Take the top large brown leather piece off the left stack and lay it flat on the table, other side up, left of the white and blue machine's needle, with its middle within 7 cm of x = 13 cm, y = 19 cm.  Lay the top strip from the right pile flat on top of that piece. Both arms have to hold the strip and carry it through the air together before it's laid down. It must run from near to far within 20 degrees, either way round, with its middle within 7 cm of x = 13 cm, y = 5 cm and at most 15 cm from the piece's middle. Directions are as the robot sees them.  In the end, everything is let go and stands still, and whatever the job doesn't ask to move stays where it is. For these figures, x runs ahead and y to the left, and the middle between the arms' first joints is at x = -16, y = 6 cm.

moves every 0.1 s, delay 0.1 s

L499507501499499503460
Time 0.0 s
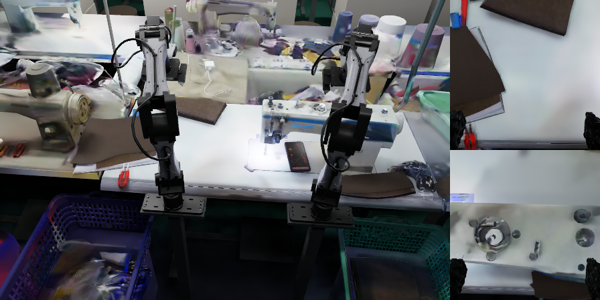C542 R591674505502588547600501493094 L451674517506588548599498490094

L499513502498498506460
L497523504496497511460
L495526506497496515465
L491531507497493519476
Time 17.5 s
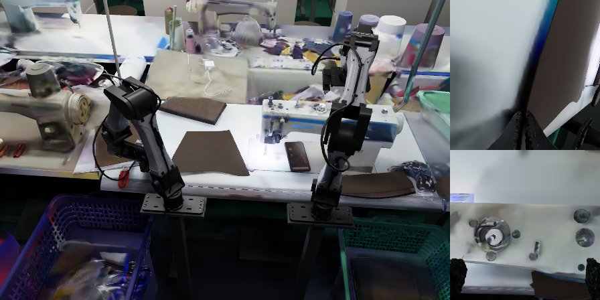C542 R591674505502588547600501493094 L448747496575562524559422519006

L505502507
L505500504
L504499502
L504499502502499498500
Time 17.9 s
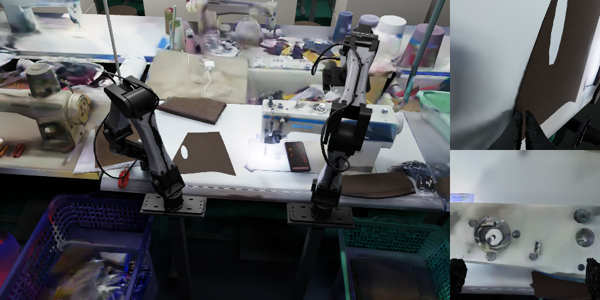C542 R591674505502588547600501493094 L448748497575562522559422520006

L504499502502499498500
L505499502502499498500
L505498501502500498500
L505498501502499498500
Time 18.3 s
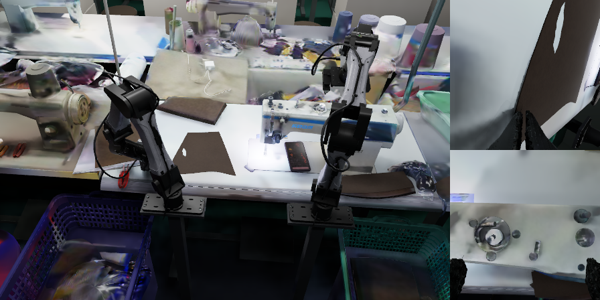C542 R591674505502588547600501493094 L448748498575562522559422519006

L505498501502499497500
L504498500502499497500
L504498500
L503499499
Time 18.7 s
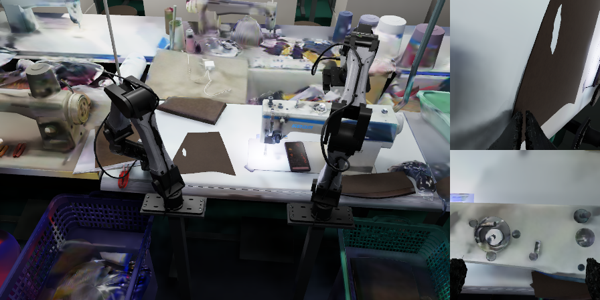C542 R591674505502588547600501493094 L449748498576561523558421519006

L502499499
hold
hold
hold
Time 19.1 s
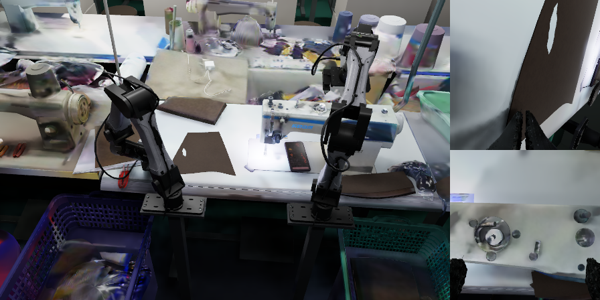C542 R591674505502588547600501493094 L449748498576560524557420518006

L500500499499500500509
L500499499499500500509
L495498499499500500508
L489497498
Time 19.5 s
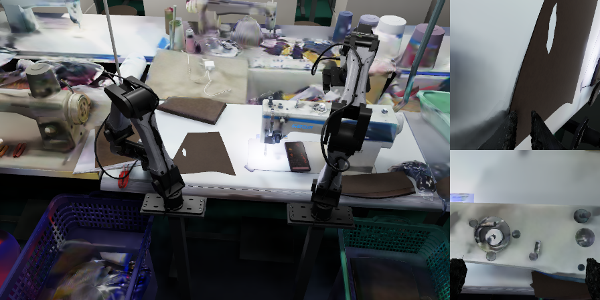C542 R591674505502588547600501493094 L449748498576560524558420518015

L483493497499500500507
L477488497499500501505
R503502497500500500460 L488479495500504502509
R507504495499500501460 L504473492500507503507
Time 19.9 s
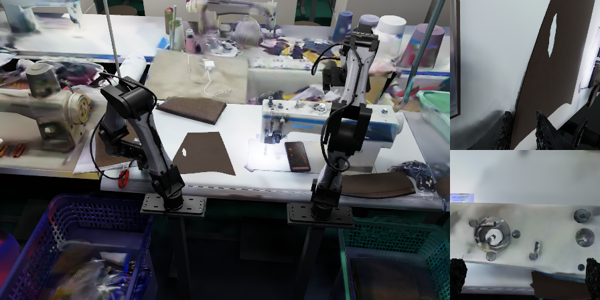C542 R591674505503588547600501493075 L444746499576559527557419517025

R512507490499499501460 L520467488501510504500
R514509487499498502473 L528463487504512507500
R508507489500496502483 L524471487502510505500
R507505487501495502500 L528477485502510504500
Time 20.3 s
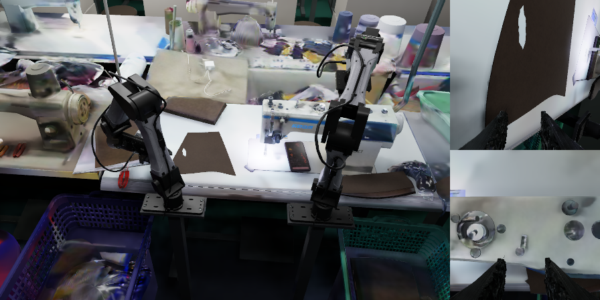C542 R597678502503590544599502490029 L451737497575562523562422507028

R508505485501494503500 L531480485502511505500
R507505485501495503500 L531482486503510505500
R508507484500495503500 L532481487505511506500
R508509482500494504500 L534483487505510505500
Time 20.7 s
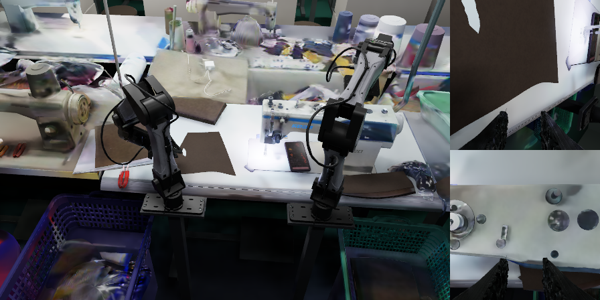C542 R603681499501590544600503491029 L461732493574565517567426492028

R508509482500494504500 L533485488504509504500
R509511480500494504500 L535485489505508505500
R508512480499493504500 L536486490506508505500
R508512481499493505500 L535488491507508504500
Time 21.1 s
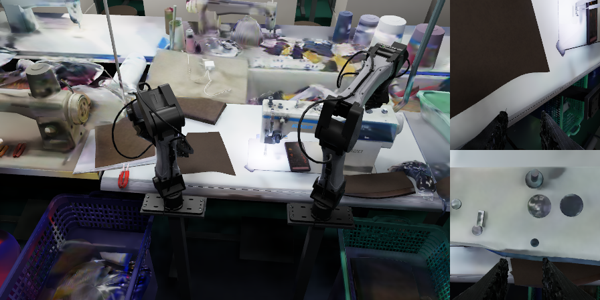C542 R609684494500590543599504491029 L472729488573568510568430479028

R509514481499492505500 L534490495509507505500
R511517481498492507500 L535491498510507505500
R511519483498493507500 L533492499511506505500
R513521483497493508500 L533492501512506504500
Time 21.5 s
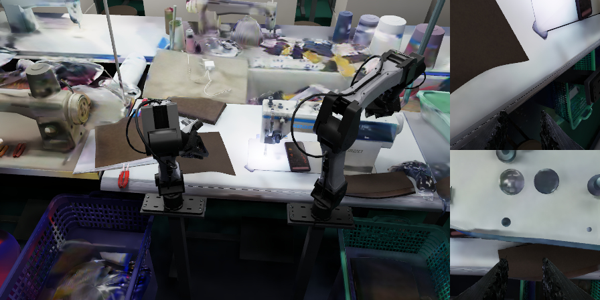C542 R617688488499591542600504492029 L485726482571570503566435462028

R513521482498492508500 L533494502513506504500
R511519484498493508500 L529496505513504505500
R511520483498493508500 L530497507515504505500
R511521483499493509500 L533497509517504505500
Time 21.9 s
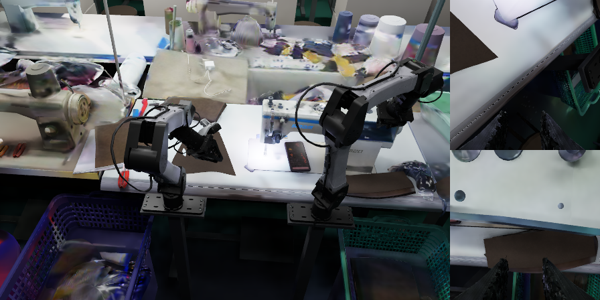C542 R625693482496592538600506495029 L496726476570572496560439448028

R510520484499494509500 L531496511517503504500
R510520486499494509500 L533495514518501503500
R510520487499494509500 L537493516520500502500
R511519487499495508500 L541493515521501501500
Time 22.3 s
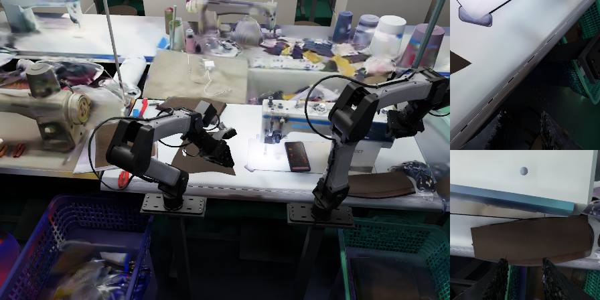C542 R632700477491593535599511498029 L506727470564576492554448434028

R514518487499495507500 L545493516520501500500
R515516488499495506500 L548492519520500499500
R518515488499495505500 L553488520521501497500
R520514488498496504500 L559480524523501494500
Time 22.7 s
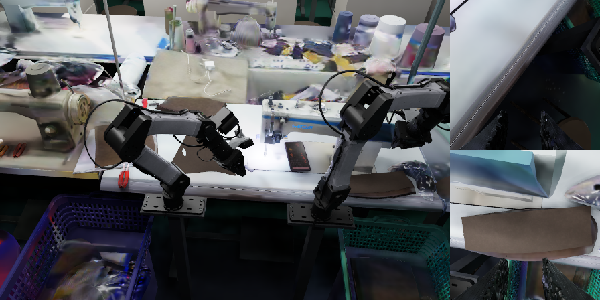C542 R639708473483593533598518500029 L516734465554584490547460422028

R520514488498496504500 L565475528523501492500
R520515489497496504500 L568474528522501491500
R514511492498496503500 L555474527519499490500
R513511493498497503500 L555475525518499490500
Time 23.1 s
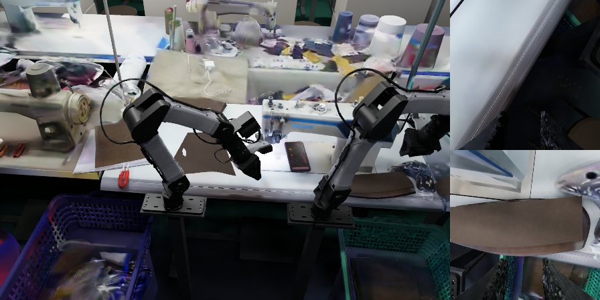C542 R645713470480593530598520502029 L528734465551586493541469414028

R514511493498497503500 L557476524517501491500
R518514492497497503500 L566477522518504492500
R513512493498497503500 L555477521516502490500
R511512494497497503500 L555477521516503490500
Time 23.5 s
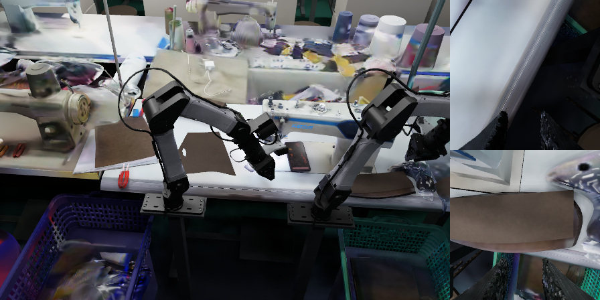C542 R650718469478594527598522504029 L541735466548588495535476409028

R512511495497497503500 L557478521516504491500
R515514495497498504500 L566479521517505493500
R510512496497498504500 L554480519515503492500
R509513497497498505500 L550481518514503493500
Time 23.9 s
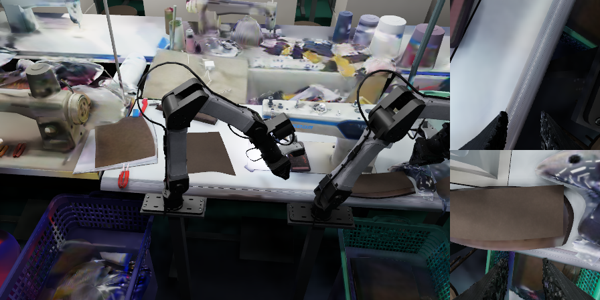C542 R655721468477594524597523505029 L553736467548588497528482406028

R509512498496498504500 L550483519514504495500
R511513500496497504500 L560484519514505496500
R505511499496498505500 L547485517513503496500
R504511501496497505500 L543487516512503497500
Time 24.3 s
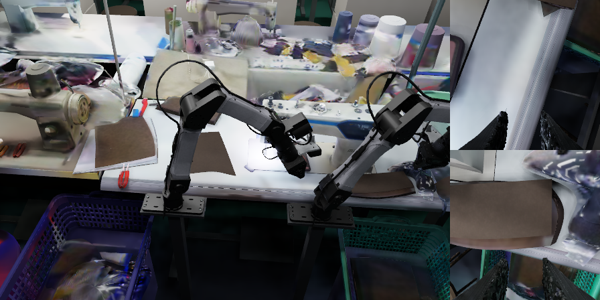C542 R659725468476595521597524505029 L566736469547588499521488403028

R504511503496497505500 L543488516512503498500
R504512505496497506500 L551488517513504497500
R501512506496497507500 L549489516512504497500
R498511505495498507500 L541489515512503498500
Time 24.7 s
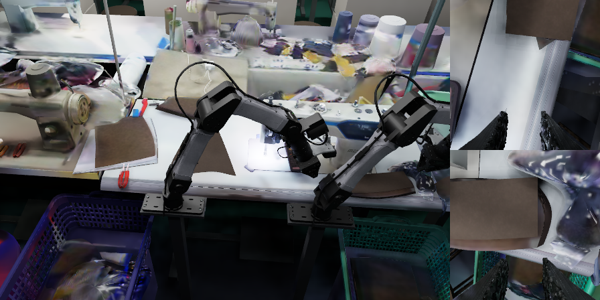C542 R664729470476595518597523507029 L578737471545589500513493401028

R496508504495498507500 L535488515511502498500
R494506503496498507500 L530488514510501498500
R492504501496499508500 L524488513509500497500
R490503500496500508500 L522488512509499497500
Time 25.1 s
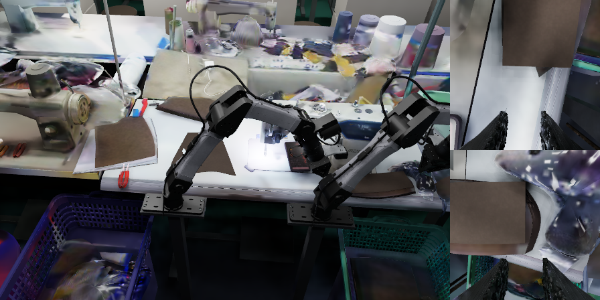C542 R666731471476596516597523508029 L584738472543590501510496401028

R489503500496500509500 L521488512509499496500
R487503500496500509500 L523487512508499496500
R487503500496500509500 L523488512508499495500
R486503500496500510500 L523487512508498495500
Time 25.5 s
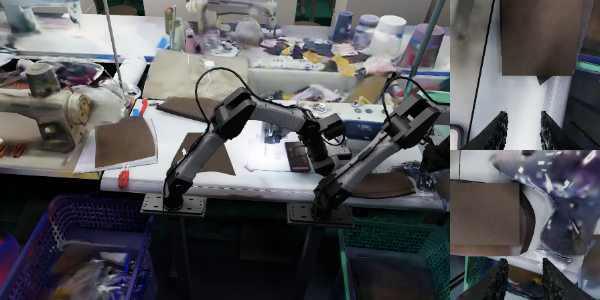C542 R667732472476596514597523509029 L587738472542591501508498400028

R487502500496500510500 L522488512508498496500
R487502499496501509500 L520487512508498495500
R485502498497501509500 L517487511508498495500
R484501498497501509500 L514488510507498495500
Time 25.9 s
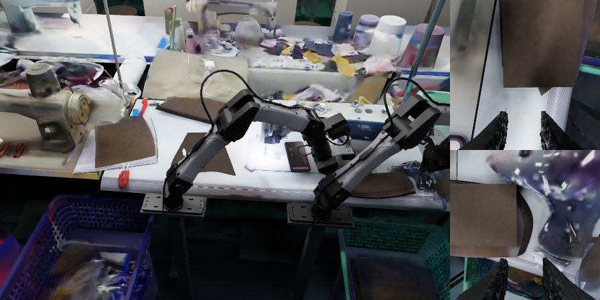C542 R668732472476596514597523509029 L589738473541591501507499400028

R484501498497501509500 L514487511507497495500
R484501498497501509500 L515487511507497494500
R486501498497501508500 L516486511507497494500
R489500498498500507500 L514488509506497494500
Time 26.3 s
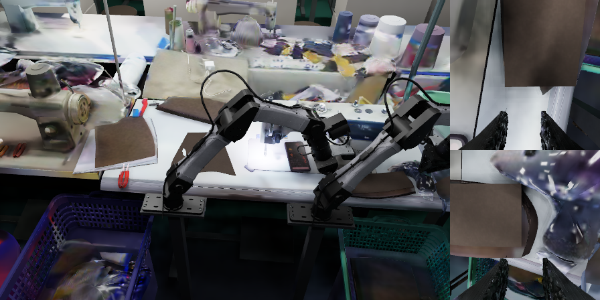C542 R666733472471595512596528508029 L590737474542591504507502400028

R493498499499500504500 L512491507505498495500
R496498499 L508495505503498496500
R497498499 L506496503502499497500
L505497502
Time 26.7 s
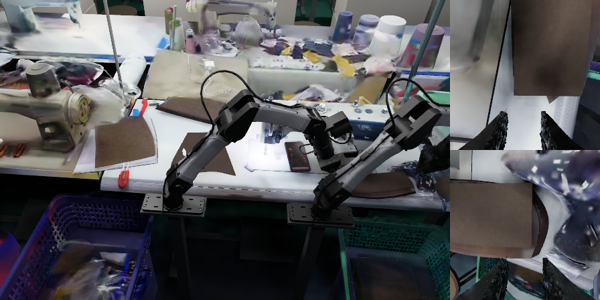C542 R664733472468594511595531508029 L592736475544590508508505400028

L503498501
L502499500
hold
hold
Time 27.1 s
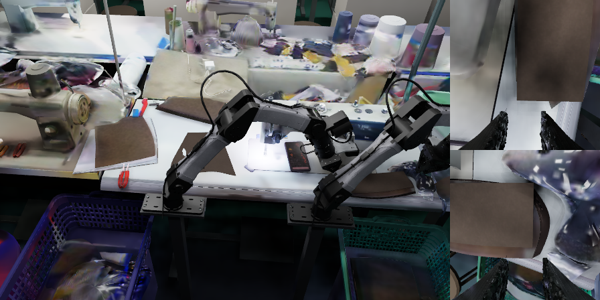C542 R664733472468594511595531508029 L592735476545589509509506401028

hold
R496506504500499499500 L509506502500499500500
R492512508500499498500 L518512505501499500500
R490519511500499497500 L521519506502498501500
R498518513502499492500 L515523505502498503500
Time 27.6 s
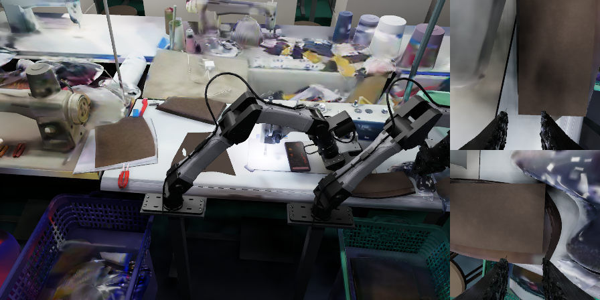C542 R659738473461592509592538508029 L599738477547588510509507401028

R508511513503500488500 L508521504501498503500
R514507510504501487500 L503516503501498503500
R516506509504501488500 L499513502
R514506507504501490500 L499510502
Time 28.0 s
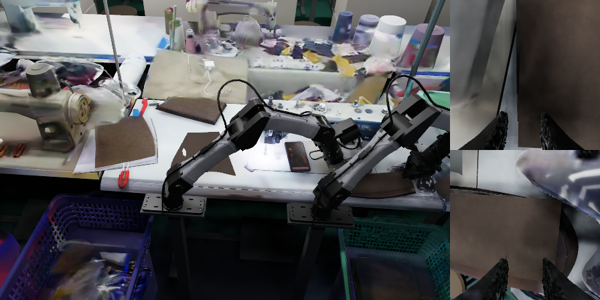C542 R657744474464593508593535509029 L601744478545589512509508401028

R513505507503500491500 L499510501
R512503507503500491500 L500509501
R511504506503500492500 L500508501
R510505505503500493500 L500508501
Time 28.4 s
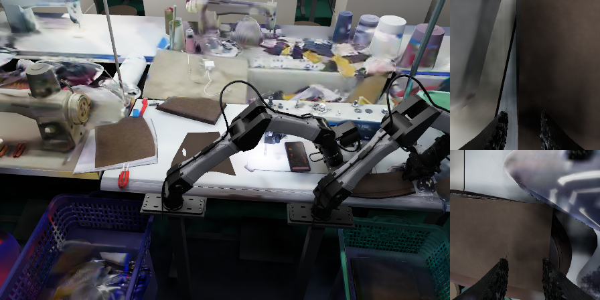C542 R657746475465593509594534509029 L602746478544589512510509401028

R510505505503501493500 L499509500
R510504505503501493500 L498509500
R510503505503501493500 L497509500
R510502505503501493500 L495510500
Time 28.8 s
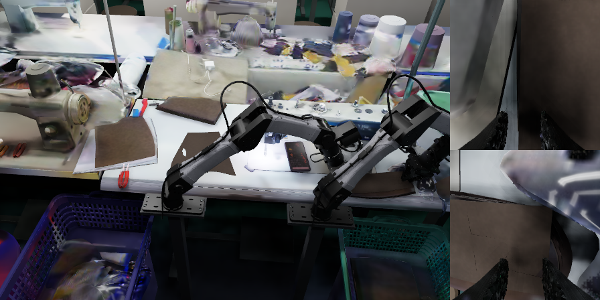C542 R657747475466594509594533509029 L603746479546588512510509401028

R510502505503500494500 L494510499
R510502505503500494500 L494510499
R510502505503500494500 L494510499
R510502505503500494500 L494509499
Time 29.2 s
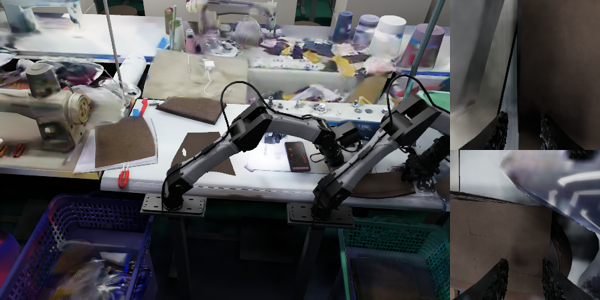C542 R657747475466594509594533509029 L603746479546588512510509401028

R510502505502500494500 L495508499
R510502505502500495500 L496506499
R510502504502500495500 L497504499
R508501504502500496500 L497504499
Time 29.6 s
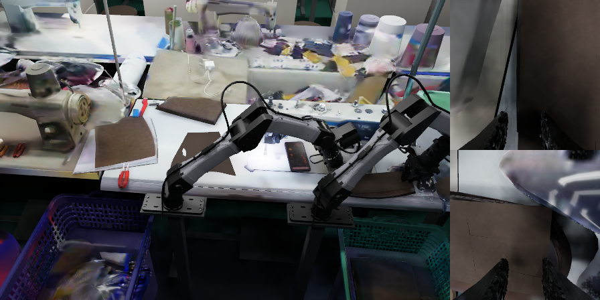C542 R658747475467594509594532509029 L602748479545588513511509401028

R508501504502500496500 L497503499
R508501504502500497500 L497503499
R507501504501500497500 L497502500
R507501503501500497500 L497502499
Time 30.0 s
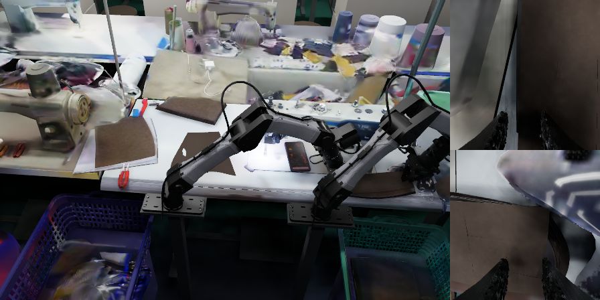C542 R658747475468594510595531510029 L602748479545588513511509401028

R507501503501500497500 L497502499
R506501503 L497502499
R506501503 L498502500
R506501502 L498502500
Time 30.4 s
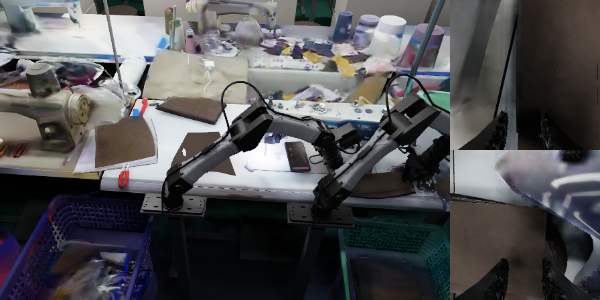C542 R658747475469594510595530509029 L602748479545588513511509401028

R505500502 L498502500
R505500502 L498501499
R505500502 L498502499
R505500502 L498502500
R504500502 L498501500
R504500502 L498501499
R504500502501500498472 L498501499500500501472
R504500502501500498472 L499500500500500500472
